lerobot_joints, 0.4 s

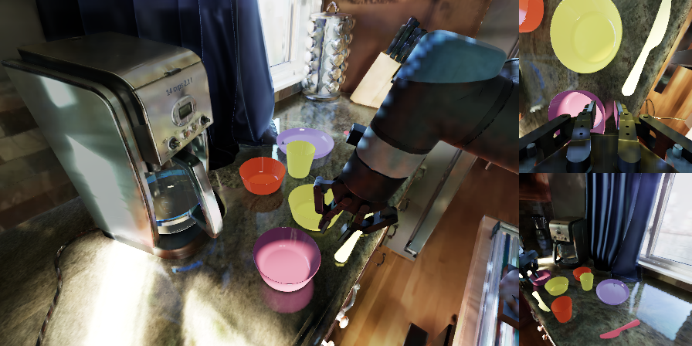R joints -169 -104 136 -136 -88 80, 350 214 92, 22 8 -97, -90 -36 -24, 26. Camera 251 516 429, 54 -59 -60, -74 -67 -1
{"j1.pos": -169.0, "j2.pos": -104.0, "j3.pos": 136.2, "j4.pos": -136.0, "j5.pos": -87.8, "j6.pos": 79.8, "grip.pos": 30}

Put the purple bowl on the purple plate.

{"j1.pos": -164.7, "j2.pos": -102.2, "j3.pos": 135.1, "j4.pos": -136.3, "j5.pos": -86.6, "j6.pos": 75.6, "grip.pos": 31}
